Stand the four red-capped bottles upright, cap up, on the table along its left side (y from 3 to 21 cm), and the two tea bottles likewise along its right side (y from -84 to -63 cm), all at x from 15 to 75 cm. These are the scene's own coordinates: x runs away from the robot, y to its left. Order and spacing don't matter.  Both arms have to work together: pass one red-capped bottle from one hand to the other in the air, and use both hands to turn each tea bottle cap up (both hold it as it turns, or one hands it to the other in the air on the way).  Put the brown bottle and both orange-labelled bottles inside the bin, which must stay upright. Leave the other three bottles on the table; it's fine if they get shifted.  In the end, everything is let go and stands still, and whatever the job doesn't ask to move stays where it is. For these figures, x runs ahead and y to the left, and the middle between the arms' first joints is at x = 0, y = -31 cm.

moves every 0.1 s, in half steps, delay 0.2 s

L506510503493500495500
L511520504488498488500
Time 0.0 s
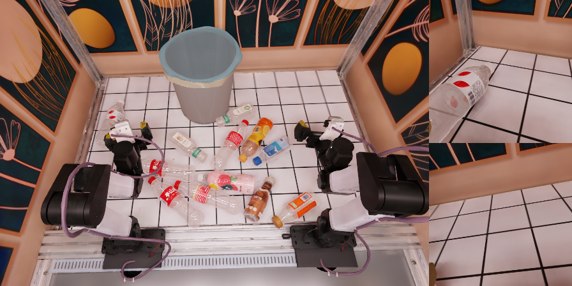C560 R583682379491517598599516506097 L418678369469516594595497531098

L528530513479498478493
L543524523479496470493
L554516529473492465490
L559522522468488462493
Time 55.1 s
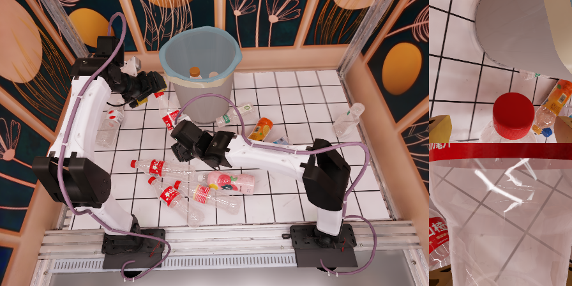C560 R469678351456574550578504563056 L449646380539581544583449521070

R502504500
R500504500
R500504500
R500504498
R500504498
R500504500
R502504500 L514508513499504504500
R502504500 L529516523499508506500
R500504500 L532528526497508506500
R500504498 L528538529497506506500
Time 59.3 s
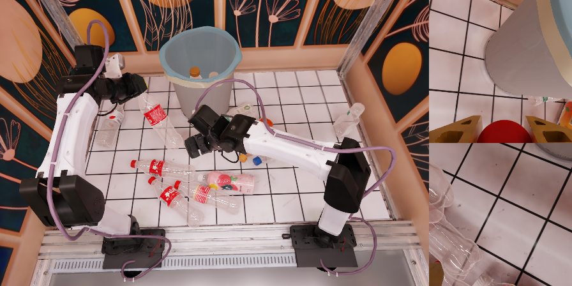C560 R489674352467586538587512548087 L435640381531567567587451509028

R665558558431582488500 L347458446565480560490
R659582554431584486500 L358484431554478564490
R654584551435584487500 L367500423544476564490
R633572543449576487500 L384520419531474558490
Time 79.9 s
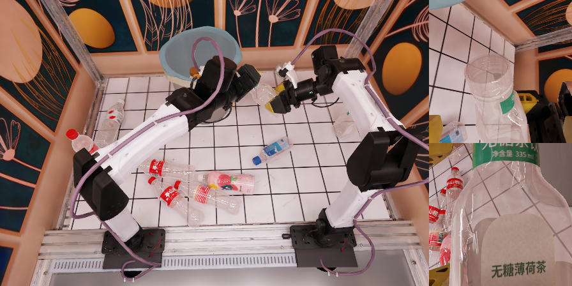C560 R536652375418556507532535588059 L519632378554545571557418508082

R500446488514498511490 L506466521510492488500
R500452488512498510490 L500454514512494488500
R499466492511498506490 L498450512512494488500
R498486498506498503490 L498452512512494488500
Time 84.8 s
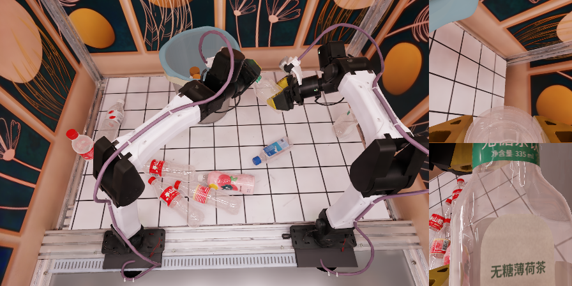C560 R536645374415551511530531590059 L523631388552540575554416507039

R500500498498500500524 L502496498500500498493
R502500498498500500524 L502496498
R503500496498500502516 L504496499
R501500494 L504494499
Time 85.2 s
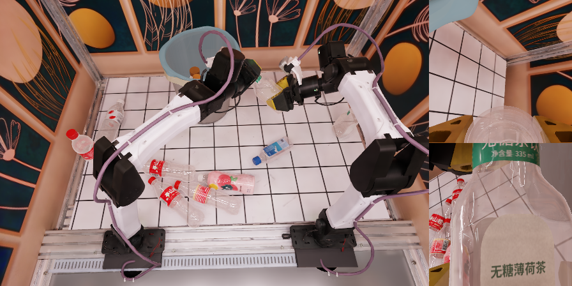C560 R536645374415551511530531590074 L523631388552540575554416507039

R510494490496498501500 L496484497505502497490
R521488485 L488476498505500495490
R541462483504500499500 L482496501505502497490
R556430483516502499500 L475514502502502500490
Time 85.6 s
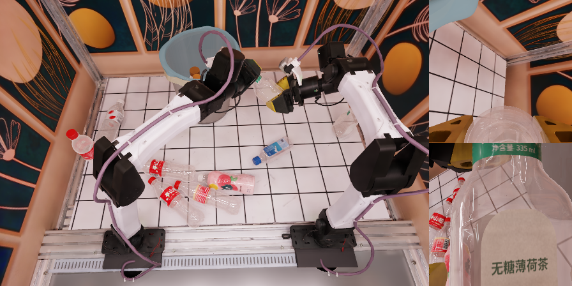C560 R537646373415552510530532590082 L523631388552540575554416507039

R574410482528514491500 L498524500509514510490
R583406478533526483500 L528516493515526517490
R597408468537542474500 L582510482527544523490
R605404467542556467500 L624526474531556530490
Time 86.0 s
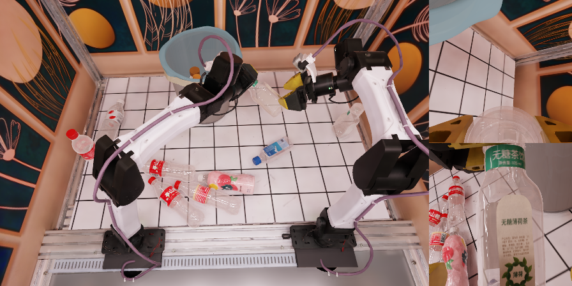C560 R547641373417553516535527589082 L522637389551543575558419507039

R615416469540572468500 L667546463537566535490
R623430482539582472500 L687554451543574536490
R633436496542592479500 L691550441551576533490
R638432501545598483500 L689540439558576528490
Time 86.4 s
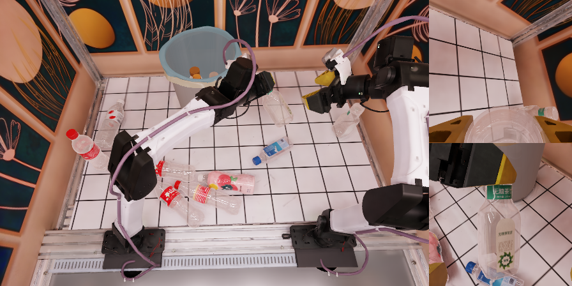C560 R562629367434559546560505580082 L539643387562543566568429482039

R638426499552600491500 L684538432565574523490
R639418495558600496500 L681540425570574520490
R634418490560596502500 L668546419570570516490
R628418489564592505500 L658550417571566512490
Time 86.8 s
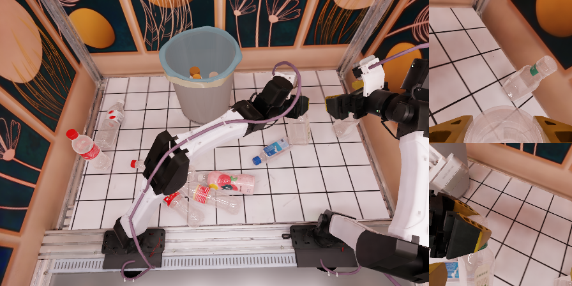C560 R581626363467555577589489545082 L568654377576540551565450442039

R614430487562580506500 L633550419568558507490
R604438485559572508500 L617548422564552503490
R583440488552556505500 L586536438553542501490
R564440491546544504500 L565522452543532497490
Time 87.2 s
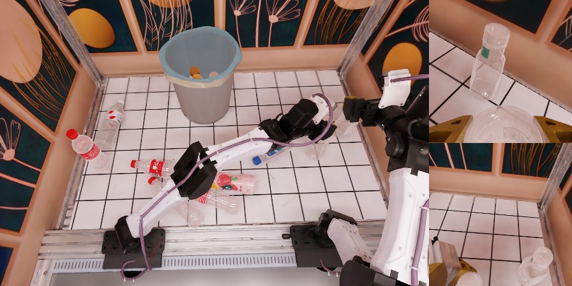C560 R597626361501540592599487505082 L592666364587534536545478413039

R542434493539530498500 L538502470527522495490
R530432493533522496500 L521486483517514493490
R521432494529516495500 L514480490512510492490
R515436492527512495500 L512482492508510491490
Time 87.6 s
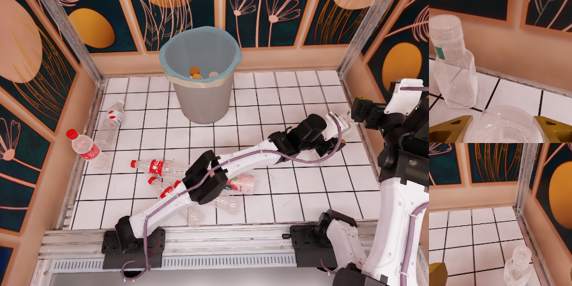C560 R605627361516532593599491486082 L601673357590531530533495406039

R514438492527512495500 L512486492505508493490
R514440492525510494500 L510488491503508492490
R511446494523508494500 L509494493503506494490
R507460497517506495500 L505502495
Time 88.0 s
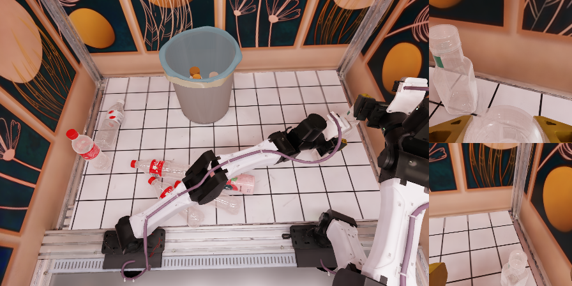C560 R606625360519528594598491483082 L602671357591529529531498405039

R506474501511504498500 L503508496
R504488501 L500510498
R500496500 L500508500
L500508502
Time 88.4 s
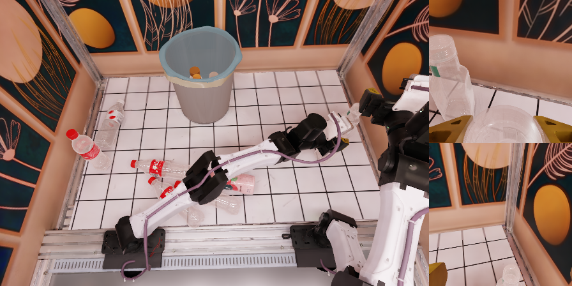C560 R607619360523520595597491479082 L602669356593526527528498404039

L500508502
L500504502
L498500500
L498494500
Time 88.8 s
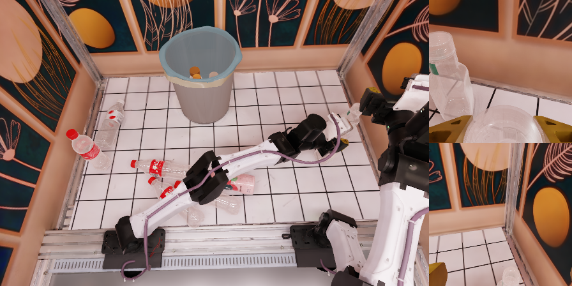C560 R608618360523519595597491478082 L603671356593527527528498404039

L498494500
L498496500
L498494500
L498496500
L498496500
L498496500
L498496502
L498496502
hold
L500500500
L500502500
L502512500
L502520500
L502526502
L502532502
L500530502
L502528500
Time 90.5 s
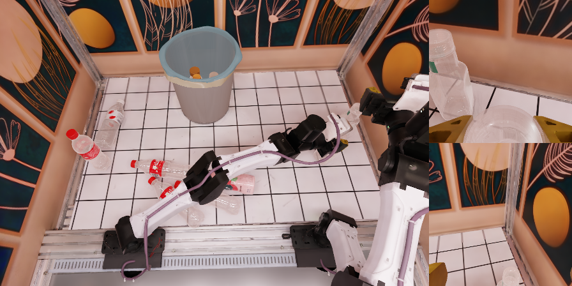C560 R608618360523519595597491478082 L603672356593527527528498404039

L502524500
L502516502
L502516502
L502518500
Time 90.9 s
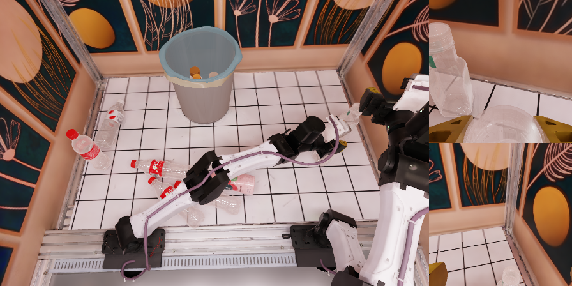C560 R608619360523520595597491479082 L602673356593527527528498404039

L502518500
L502518502
L500516500500500500539
L498518500498500502539
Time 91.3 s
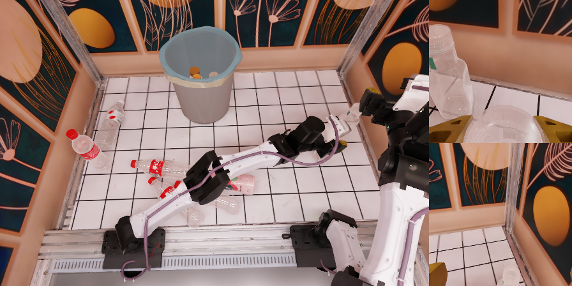C560 R608619360523520595597491479082 L603673356593526527528498404039

L498520500498500502523
L498510500
L500500500
L500498500
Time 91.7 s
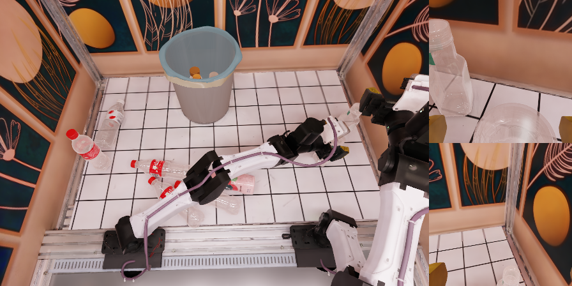C560 R608619360523520595597491479082 L602675356593526527528498404077

L489430496504500490500
L475362492509500483500
L460362485506500487500
L454342484507500485500
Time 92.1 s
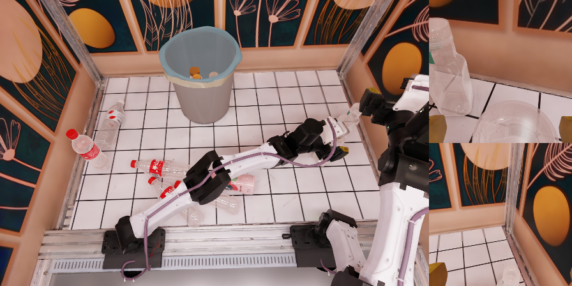C560 R608619360523520595597491479082 L602677356593527527528498404077

L437302477510500479500
L422284470508500479500
L394330478489494492500
L374374491473488504500
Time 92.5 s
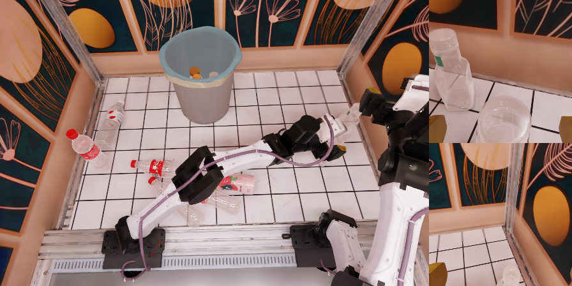C560 R608619360523520595597491479082 L595666353592527527529498404077

L341444505450474520494
L319508514431466533494
L295550512416454540490
L282566507409444543493
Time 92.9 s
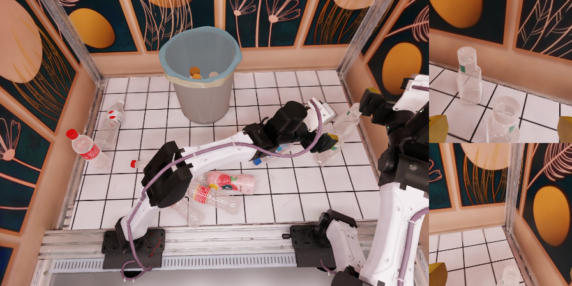C560 R608619360523520595597491479082 L577649351590530530535488407073

L265566498410432541490
L254562493412422540493
L243562487418410539500
L237562484423402538500
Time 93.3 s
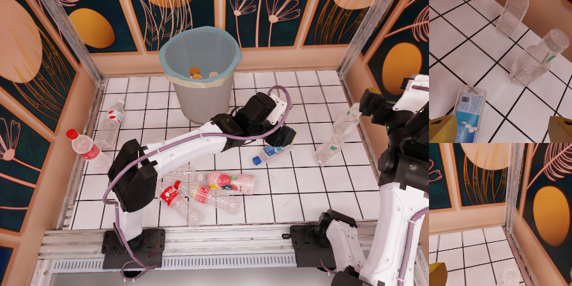C560 R608619360523520595597491479082 L547659355573560533561464430060

L230566474429394539500
L228568468432388539500
L227562460440382541500
L230556452447378540500
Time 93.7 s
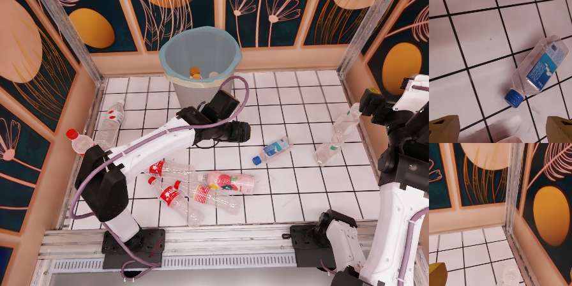C560 R608619360523520595597491479082 L511670357545582535589459481058

L236544445457376539500
L243536438463376538500
L258528432473378538500
L271522428479380537500
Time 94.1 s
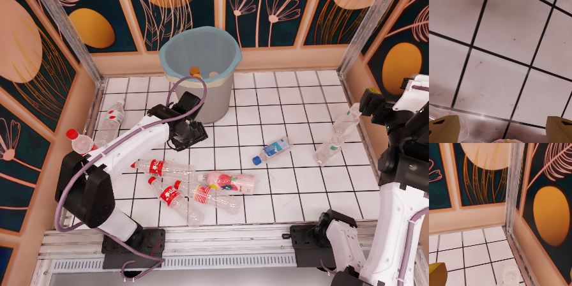C560 R608619360523520595597491479082 L473681357511595531586475544058

L298520425486388534500
L318518424489396531500
L362512428490418525500
L396506434490436521500
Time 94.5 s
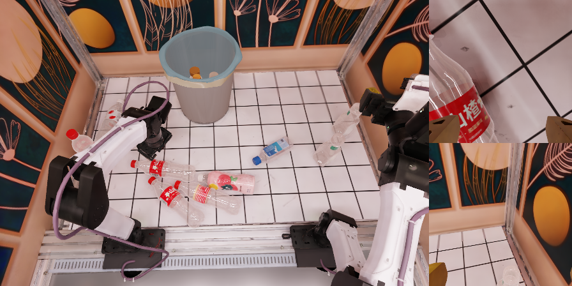C560 R608619360523520595597491479082 L441688353484596522548488587058

L438494447493462517500
L461488455492478513500
L474482461492486511500
L476480463492490511500
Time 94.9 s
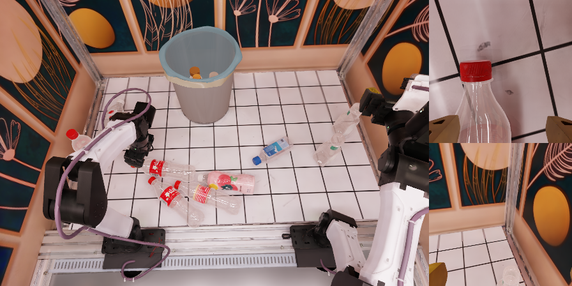C560 R608619360523520595597491479082 L428692348474595514521492597058

L476480463492492511500
L476482463492494511500
L480484462490494509500
L484490463487496506500
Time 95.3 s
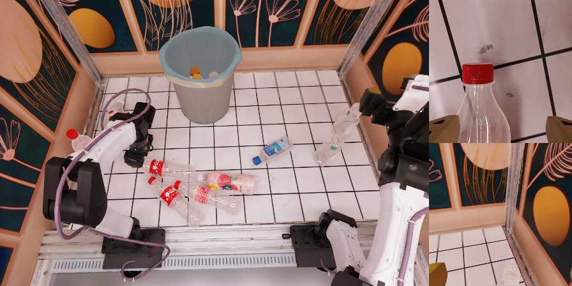C560 R608619360523520595597491479082 L427691348472595515519490598058

L490498464485498506500
L493502470487500504500
L497500479490500500500
L500500488494500499500
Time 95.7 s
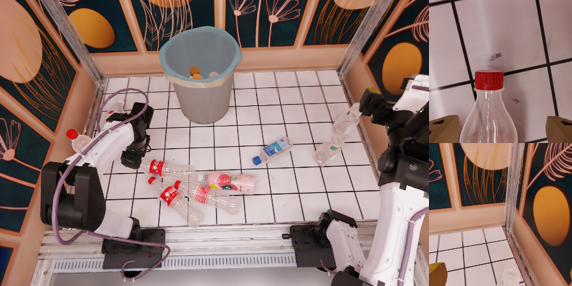C560 R608619360523520595597491479082 L425689346469594513517492598058

L501500494
hold
hold
hold
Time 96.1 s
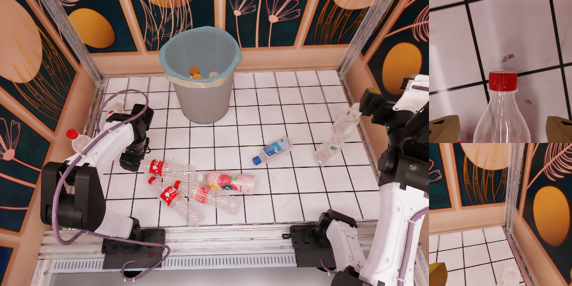C560 R608619360523520595597491479082 L424690344468594509516496599058

L504500503
L504500503
L504500503
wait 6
L495524515504504499500
L487546528510506500500
L476570524506506499500
L472584522504506501500
L476578520500506500500
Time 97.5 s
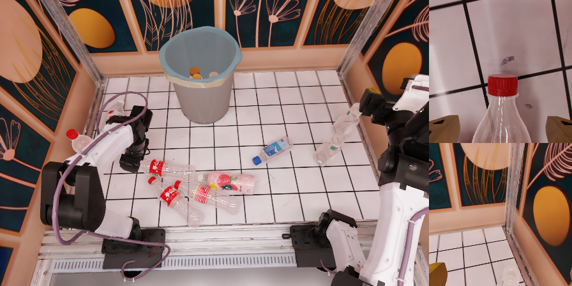C560 R608619360523520595597491479082 L423693344468594510516495599058

L481572515498508502500
L489548516500508500500
L495532515500506500500
L498522514
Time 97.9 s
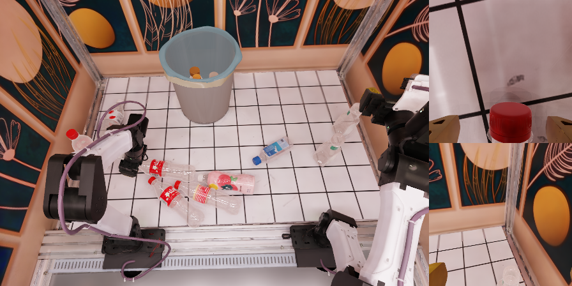C560 R608619360523520595597491479082 L419703343468594509516496599058

L498520512
L498518510
L499518508
L499516506500504500493
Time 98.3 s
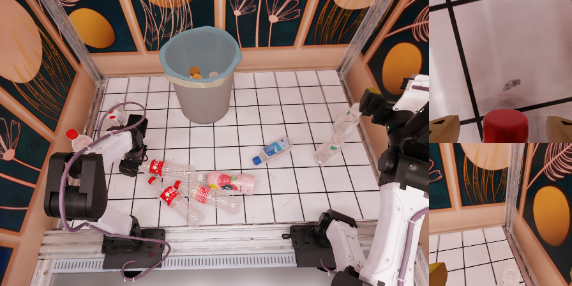C560 R608619360523520595597491479082 L419704344468594510517495598058

L499508504500502500493
L500506502500502500486
L500504498500500500486
L501504496498500502486
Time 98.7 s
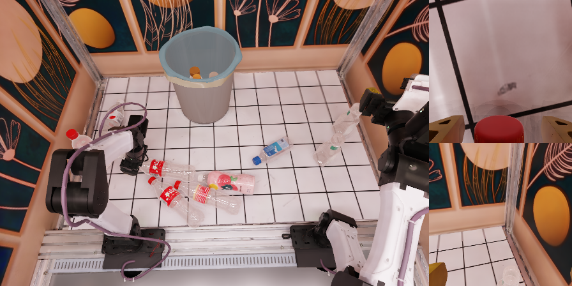C560 R608619360523520595597491479082 L418706346469594510519496598049

L499502492496500501486
L500488490496500501486
L498474487496500501486
L495446491497500504486
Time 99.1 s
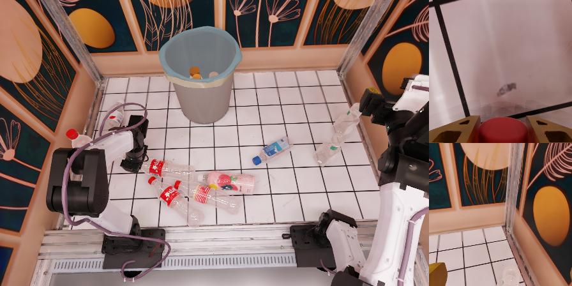C560 R608619360523520595597491479082 L418706346469594510519496598029

L492418497499500506493
L488386545513510516493
L486368585526518527493
L475364622534526540490
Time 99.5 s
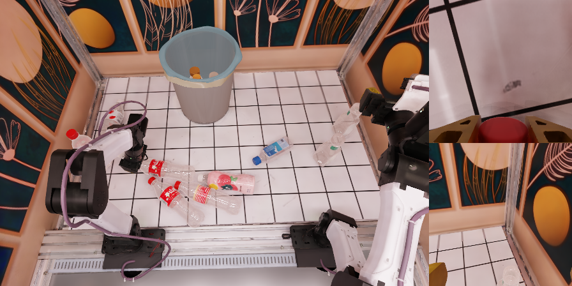C560 R608619360523520595597491479082 L418702346468594509520497598029

L466366642537528547490
L452368662538528553490
L441374679537528557490
L433374691538526561490
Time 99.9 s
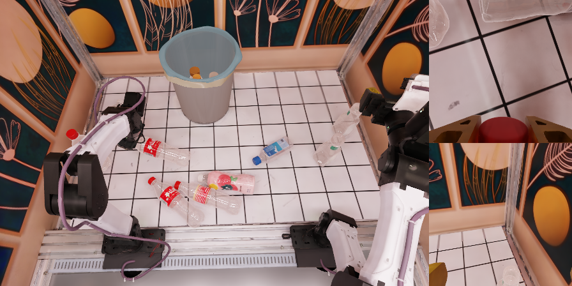C560 R608619360523520595597491479082 L416684364458586528532485594029

L426364698542522564490
L420358697544516564490
L418352695545514567490
L422350685545510567490
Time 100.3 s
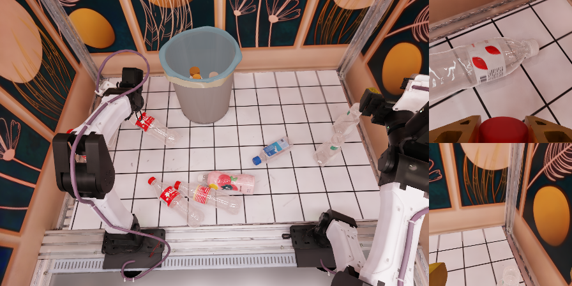C560 R608619360523520595597491479082 L408672391445569547550482585029

L423350676547506567490
L426352662548502565490
L430354650550500565490
L435364631552498564490
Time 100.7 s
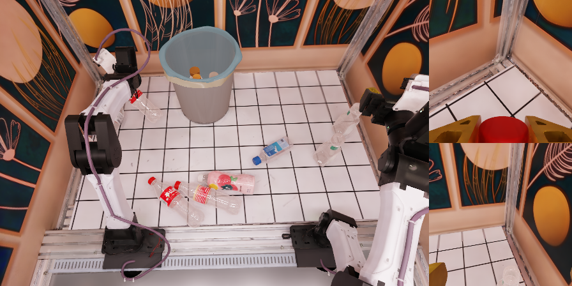C560 R608619360523520595597491479082 L398659420434543561562486577029

L442372614552496564490
L450390589552496562490
L457404572550498561490
L468428547547500557490
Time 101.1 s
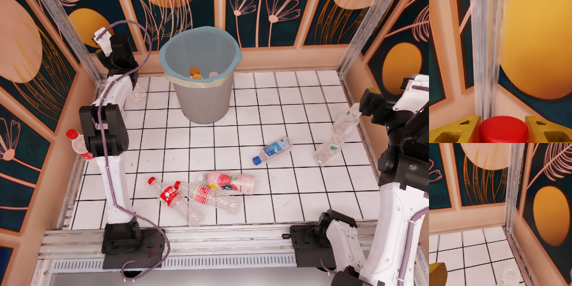C560 R608619360523520595597491479082 L388651442428512568568492573029

L474444532544500554490
L487458516537504545490
L499462508530506536490
L508456499524508524490
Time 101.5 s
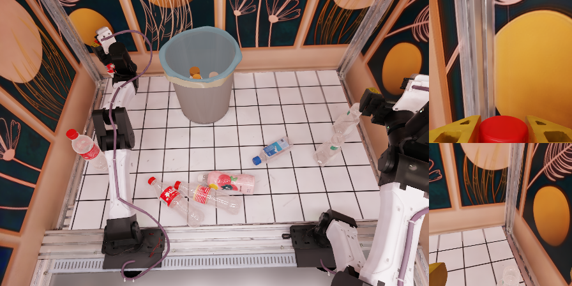C560 R608619360523520595597491479082 L381652451427484566567500574029

L511458498519506517490
L511460498516506511490
L509460495517506509490
L509462495517506507490
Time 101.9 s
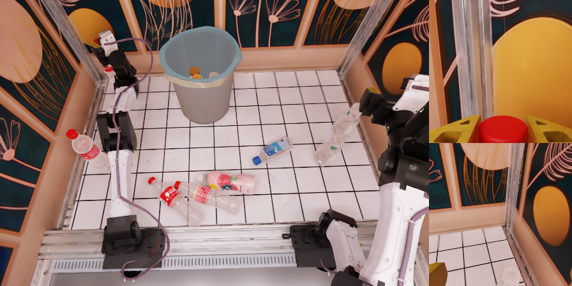C560 R608619360523520595597491479082 L380652452430474566568503573029

L509464495517506505490
L507468497513504504490
L505478497510504502490
L504488499
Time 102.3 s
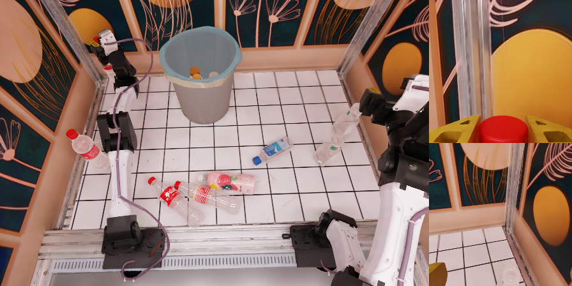C560 R608619360523520595597491479082 L381649452431469566569502573029

hold
hold
hold
hold
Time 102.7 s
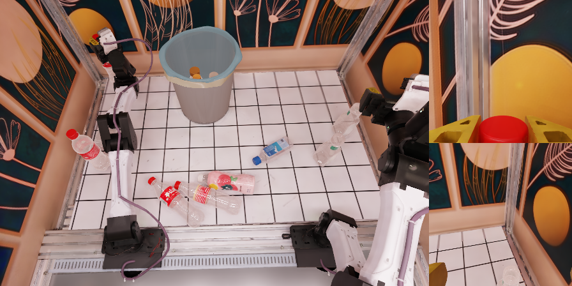C560 R608619360523520595597491479082 L381647452433466566570500572029

hold
L500506500
L500510500
L498516502
L498516500
L498516500
L498520500
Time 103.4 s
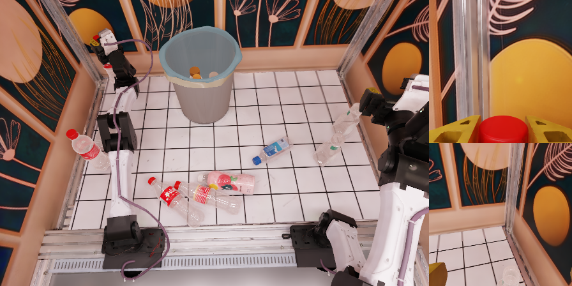C560 R608619360523520595597491479082 L381648452433467566570501572029

L498524502
L498526502
L497528504
L497526504
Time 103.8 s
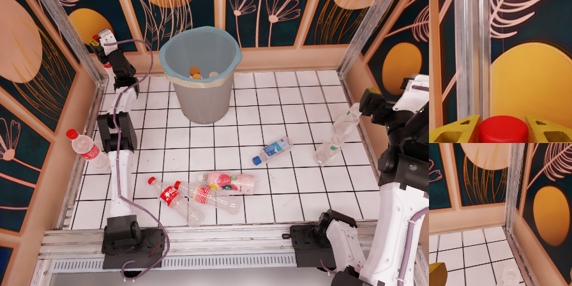C560 R608619360523520595597491479082 L381647452433466566570500572029

L497526504
L497524504
L498520502
L498518502
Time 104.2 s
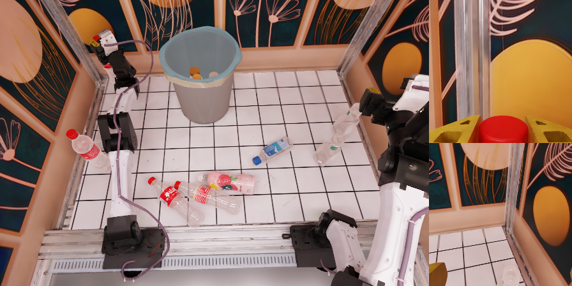C560 R608619360523520595597491479082 L381648452433466566570500572029

L498512500498500500538
L500508498498500500538
L502506498498500500523
hold
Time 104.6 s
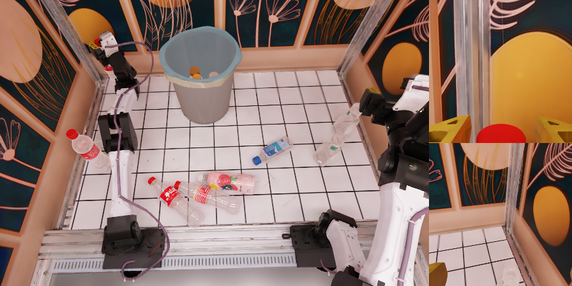C560 R608619360523520595597491479082 L381651452432467566570500572054

L503480496504500501500
L501474492508498501500
L511412471518498503500
L521350451526498502500
